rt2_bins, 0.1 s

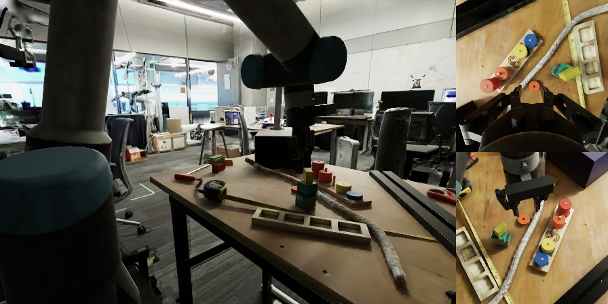R 540 32 79, 5 -9 -99, -98 -22 -3, 45. Camera -1 -319 250, 61 76 -21, 78 -63 -2

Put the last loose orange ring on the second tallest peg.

0 128 128 128 128 128 128 120
